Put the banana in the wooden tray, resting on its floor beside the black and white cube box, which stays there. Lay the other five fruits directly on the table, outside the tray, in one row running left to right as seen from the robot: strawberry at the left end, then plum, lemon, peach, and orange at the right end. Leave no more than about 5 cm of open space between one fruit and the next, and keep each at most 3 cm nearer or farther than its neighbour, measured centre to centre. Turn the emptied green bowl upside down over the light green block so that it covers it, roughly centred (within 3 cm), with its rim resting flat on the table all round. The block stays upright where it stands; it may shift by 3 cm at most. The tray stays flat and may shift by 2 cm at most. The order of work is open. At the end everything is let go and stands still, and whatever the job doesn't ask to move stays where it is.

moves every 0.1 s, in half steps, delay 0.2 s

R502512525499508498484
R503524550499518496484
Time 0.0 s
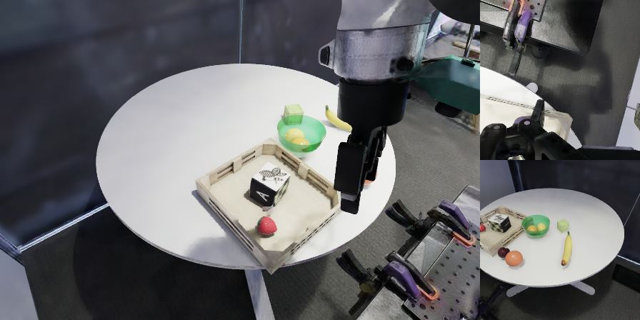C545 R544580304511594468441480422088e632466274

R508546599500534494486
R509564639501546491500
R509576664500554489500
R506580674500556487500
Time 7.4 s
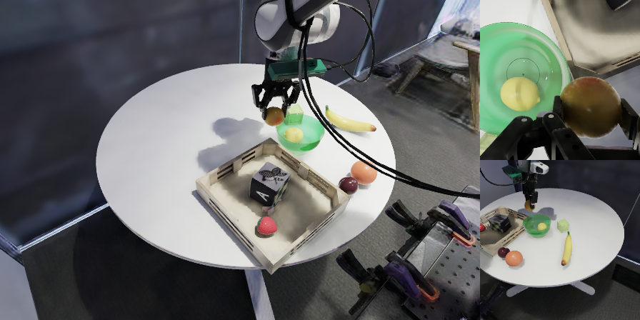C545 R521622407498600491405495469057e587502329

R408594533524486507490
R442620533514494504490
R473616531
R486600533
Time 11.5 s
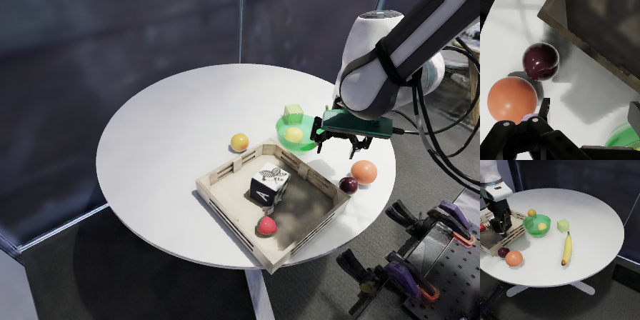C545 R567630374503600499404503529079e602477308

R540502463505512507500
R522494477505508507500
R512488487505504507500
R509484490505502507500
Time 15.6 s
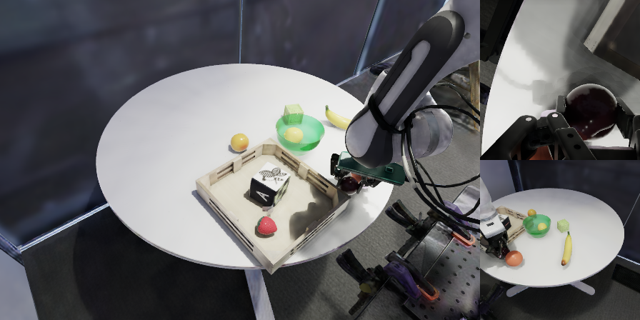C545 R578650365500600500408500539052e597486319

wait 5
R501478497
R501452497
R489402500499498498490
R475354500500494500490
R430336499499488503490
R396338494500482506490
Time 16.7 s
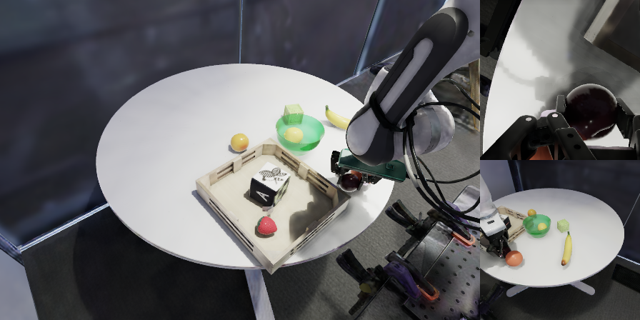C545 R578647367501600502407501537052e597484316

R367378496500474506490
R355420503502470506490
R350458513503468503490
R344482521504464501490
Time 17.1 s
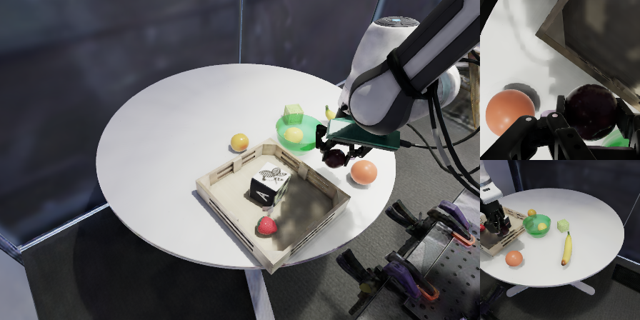C545 R558626370496600505403495523052e602476304

R342496528506462498490
R341504535505460496490
R338504539505460496490
R337502543506458498490
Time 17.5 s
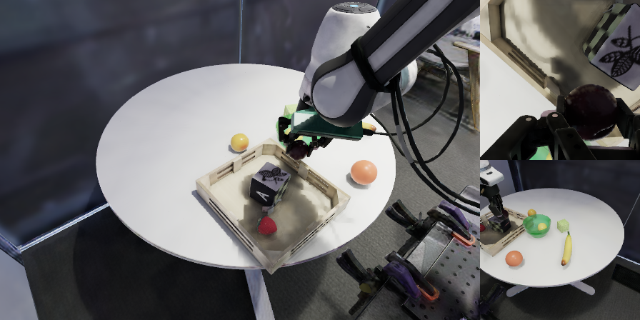C545 R536623372492599507401491507052e596479304

R336500546508458497490
R334498546508458497490
R334500546508458497490
R332500547509458497490
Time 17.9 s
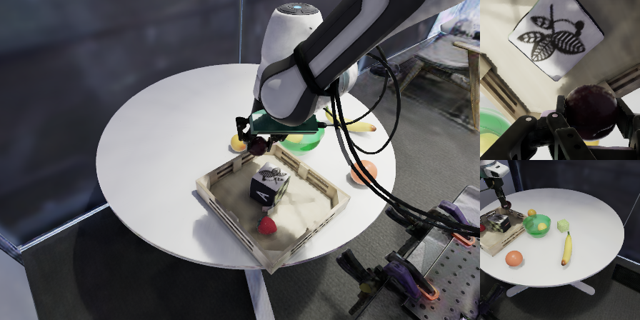C545 R511624377488599509402489485052e585488308

R339528549509460497490
R347552548509462497490
R381588542508472497490
R413612537505478496490
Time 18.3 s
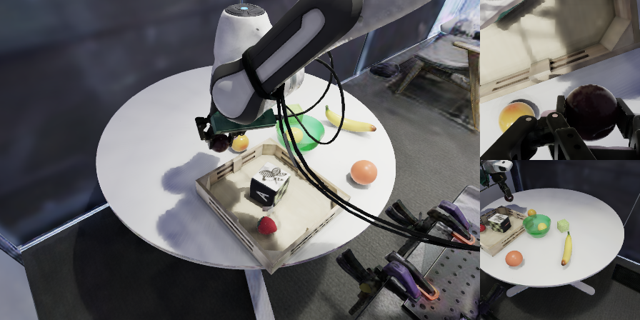C545 R486626381484598510407488465052e575501313

R447608531504486494490
R468592528505492496490
R478558523505494496490
R481530519506496498490
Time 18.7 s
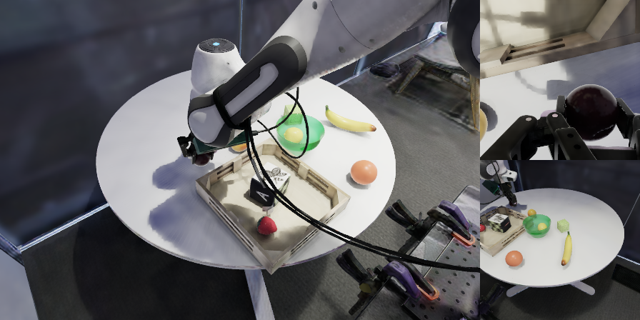C545 R474644384483598509411489456052e567518318

R483504517506496500490
R487496511504496499490
R492496507504496499514
R496496506503496497514
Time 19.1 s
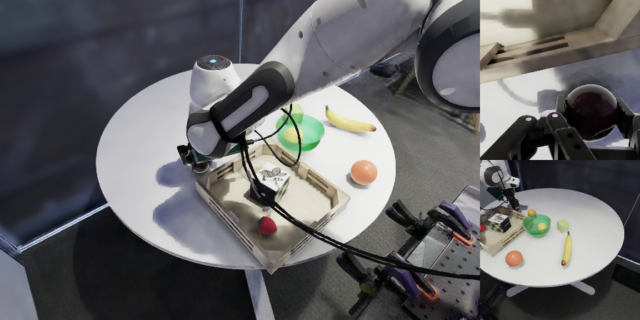C545 R472650386483598509411489455052e565526320

R498496505503496497514
R498494505505496496507
R495490504
R497486503
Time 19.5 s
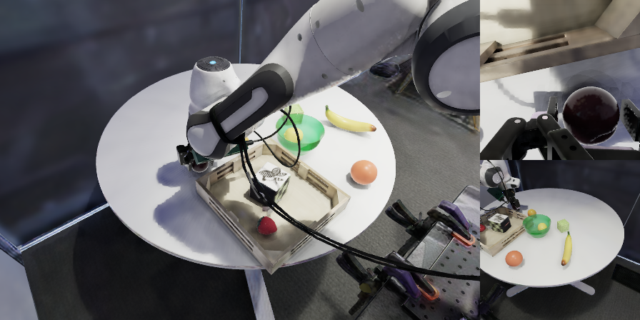C545 R472652386483598510412489454066e565527320

R498488501
R501494497
R505496496
R507498495
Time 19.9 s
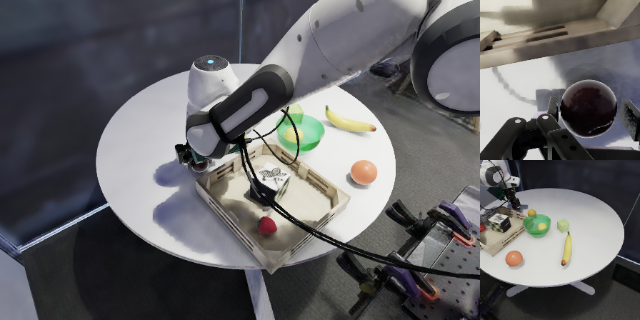C545 R471650387483598511413490452065e565527320

R505498496
R505496496
R503496497
R504496499
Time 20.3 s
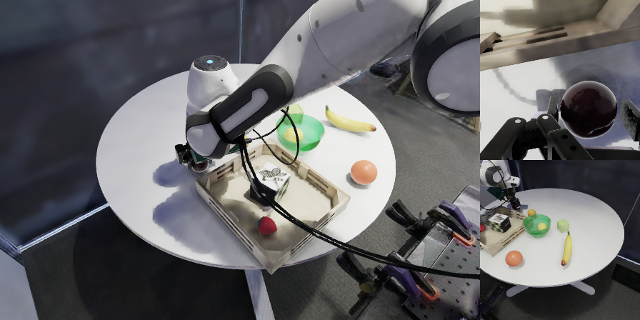C545 R471651387483598511412490453065e565527320

R504494501
R504496501
R504496501
hold
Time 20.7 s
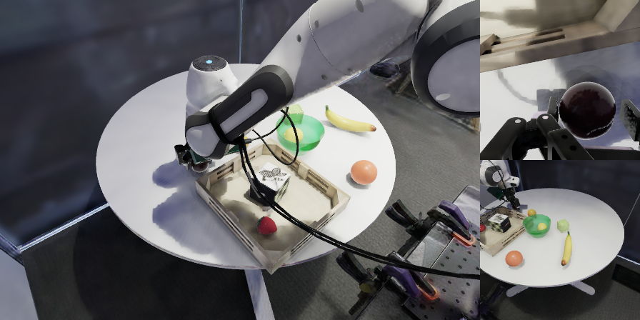C545 R471650386484598511412491453065e565527320

hold
R503500497
R503502497
R503502497
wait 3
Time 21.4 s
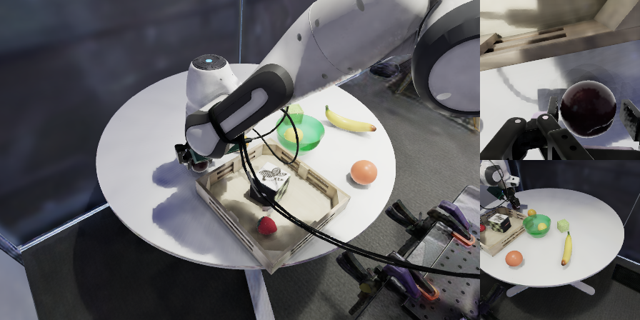C545 R472650386484598511412491453065e565527320

hold
hold
hold
hold
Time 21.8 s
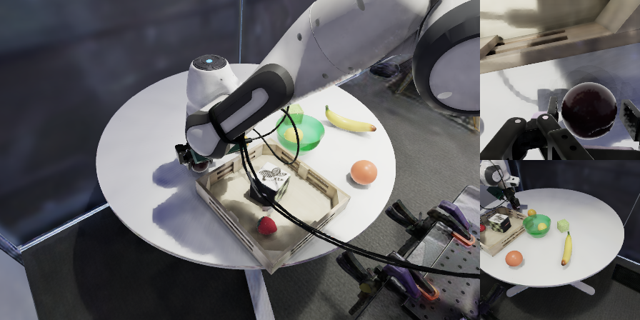C545 R472650386484598511412491454065e565526320

hold
R503474497
R509446495
R526402478498506501500
R544366461497510499500
R575366425492520496507
R602378394489530493507
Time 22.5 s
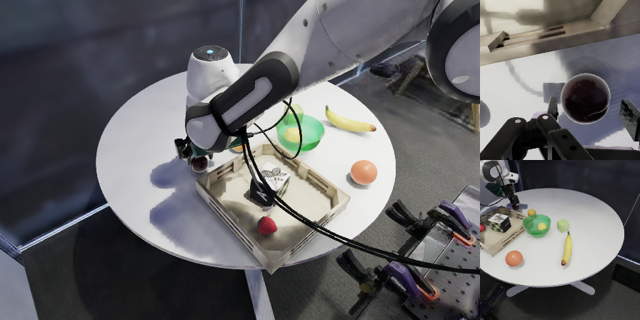C545 R473640386484598512411491455065e567517317

R626420366486540490506
R638454351483546489500
R642482344483550489500
R639494347484552491500
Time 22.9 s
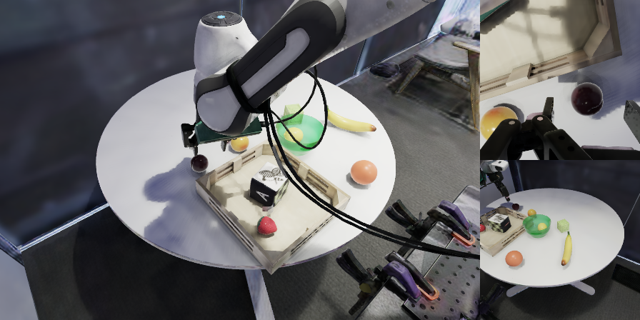C545 R484626374488599511405492469072e573500309

R631502354487550492500
R619506364488548496500
R599514384491540499500
R580520404494534500500
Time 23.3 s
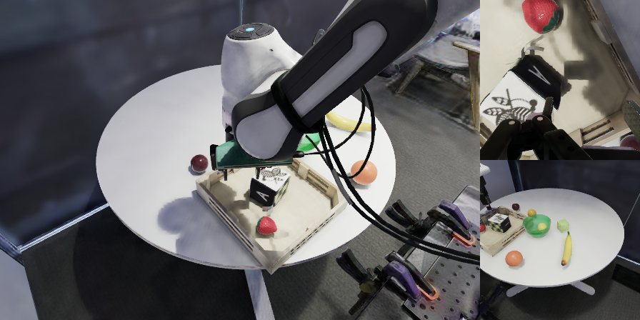C545 R505627351499600504400499494072e581487298

R553518434497524503500
R531516457498518505500
R508506480500512506500
R490498497501508508500
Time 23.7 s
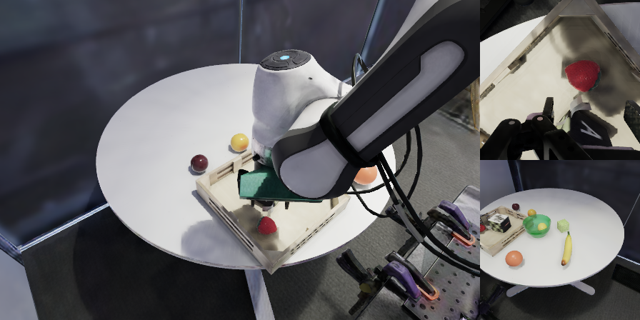C545 R520631335503600500401503510072e586482293

R480492503501504508500
R475490507501502508500
R475490507501502508500
R475490507501502508500
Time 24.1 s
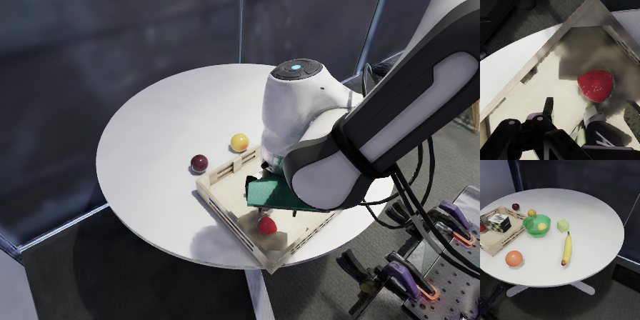C545 R523633333504600500401504513072e587481292

R479492505
R484496503
R488498502
R492500501
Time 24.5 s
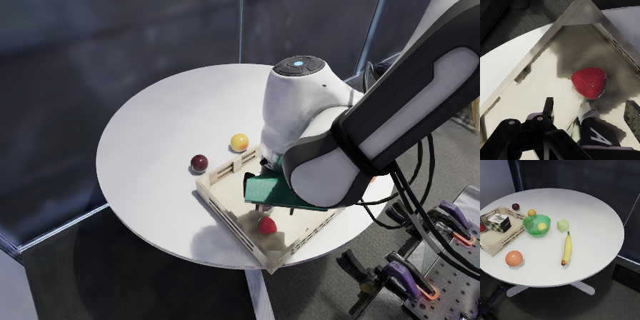C545 R521632334500600500401500515072e587481292

R494502500
R496502501
R497502503
R499504503
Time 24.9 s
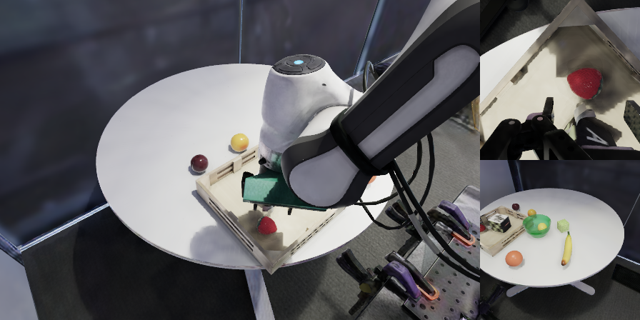C545 R520631333500600500401500515072e587481292

R501504502
R501504502
R501504502
R501504502
R501504502
R501504502
R501504502
hold
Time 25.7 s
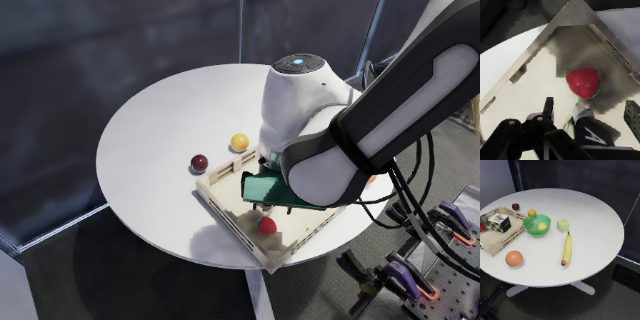C545 R520631334499600500401499514072e587481292

hold
hold
hold
hold
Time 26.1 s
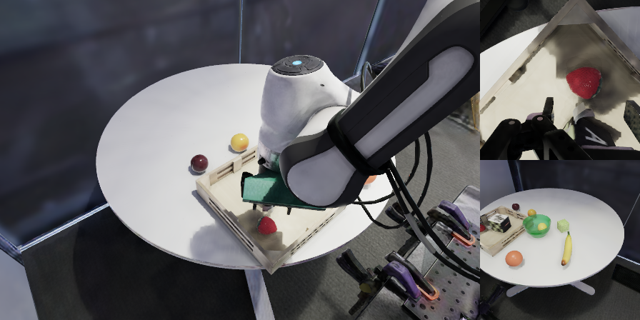C545 R520632334500600500401500514072e587481293

R499510496499516498500
R496520495499530498500
R495554493499538498500
R493582492502538499500
R492592494502528499500
R491592499504518501500
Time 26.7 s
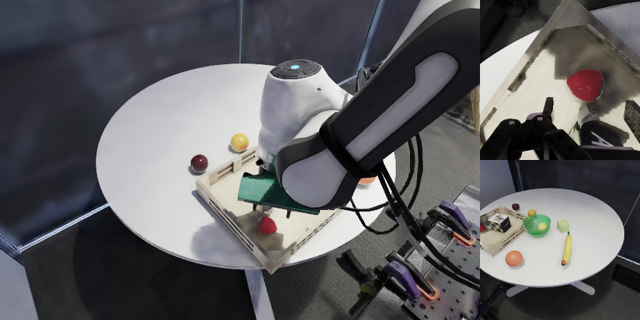C545 R520635333500600498403501525072e584483293

R491572505504510501500
R490552508505508502500
R488530508505508502500
R490514508503506503500
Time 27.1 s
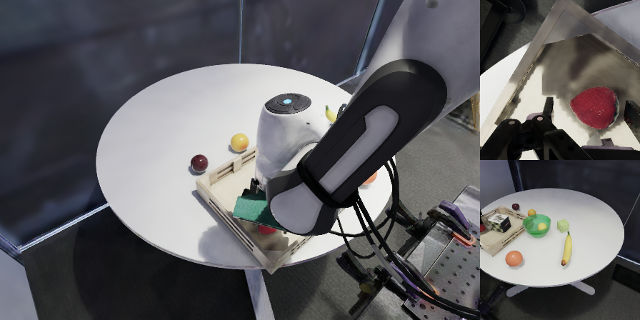C545 R520648332502600498405502532072e576490294

R491504505503506503500
R493498505503506503500
R493498505503506503460
R495500504503506503460
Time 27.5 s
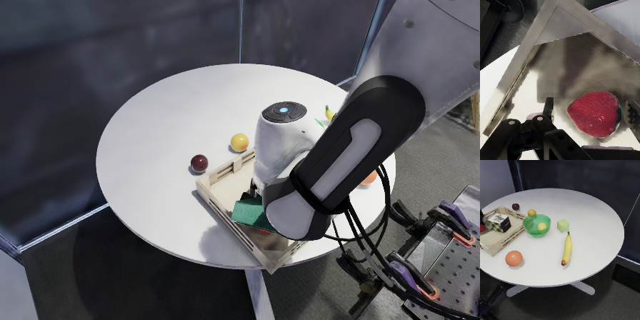C545 R520651332502600499405502532072e574493295

R496500501503504503460
R500502500503504501460
R502502499500502500460
R504502499500500500460
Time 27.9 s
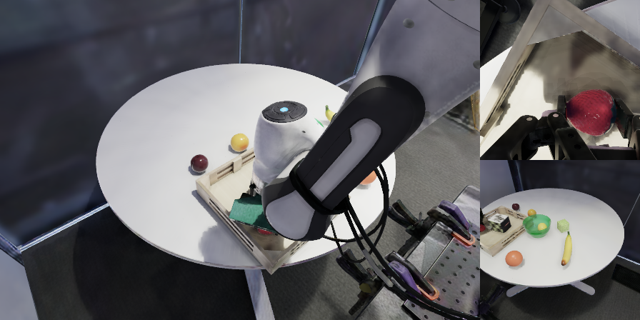C545 R519650333500600500406500534049e574493295

R504502499500500500460
R504502499500500500460
R504502499
R504502499
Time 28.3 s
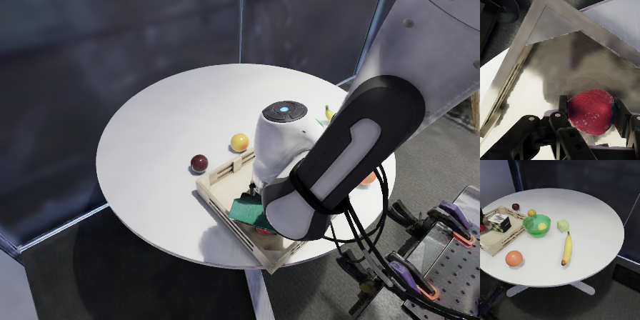C545 R518650333500600500406500535048e575492295

R504502499
R504502499
R504502499
R504502499
R504502499
R504478499
R502452499500496500490
R485406512504484501490
R470364523506470500490
R438362545510440499490
R409378562512416498490
R388420580516396498490
R377458595518388496490
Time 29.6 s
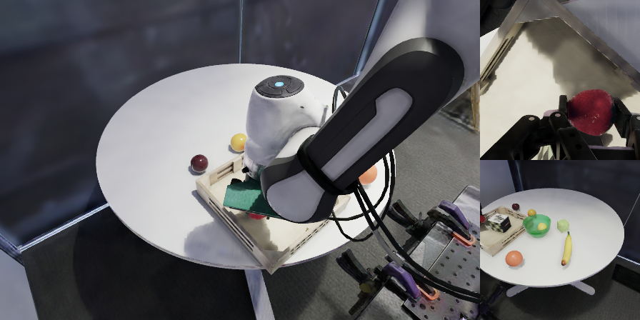C545 R511637338497600505402496518048e579488294

R371486603520382495490
R362504608521380495490
R357512612521380495490
R351512612524380496490
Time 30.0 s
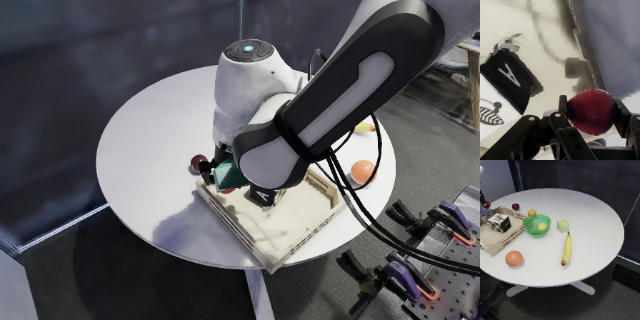C545 R493628349489599511407494464048e578490298

R350522610524380496490
R352534608524382496490
R379568590520404495490
R403598575515426495490
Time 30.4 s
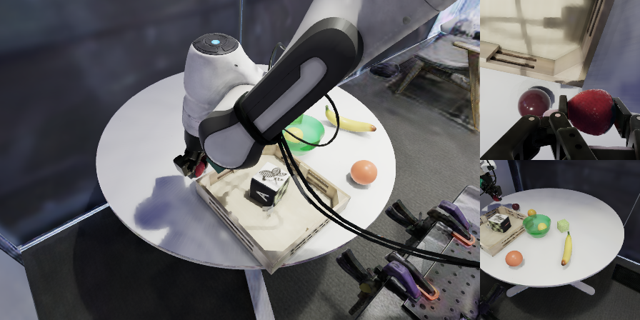C545 R472629364480597514444500417048e571503310

R437606550511452494490
R456602531507470495490
R471574519507480495490
R476546515507486495490
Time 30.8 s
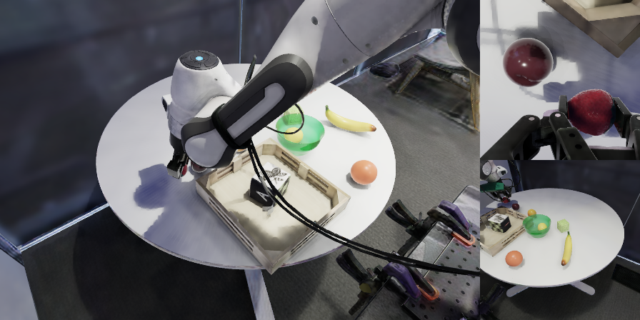C545 R461642373476596512473505404048e567520319

R479518514508488497490
R481502513508488497490
R487496511506488498514
R490498508505490496514
